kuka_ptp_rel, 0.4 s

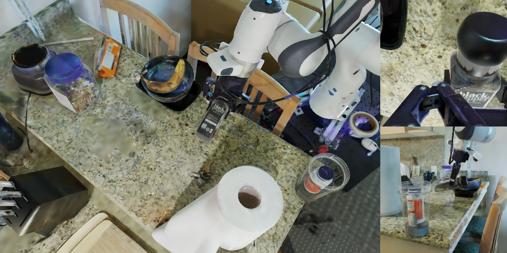R joints 7 -13 -19 -138 3 144 -48, 528 -104 112, 30 2 -95, -51 85 -15, 56. Camera 868 250 831, -28 -42 -86, -83 55 0

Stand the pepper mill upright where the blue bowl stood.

PTP_REL {A1 -0.23, A2 9.60, A3 1.04, A4 13.55, A5 -10.29, A6 -9.08, A7 -2.66}
GRIP(15.3)
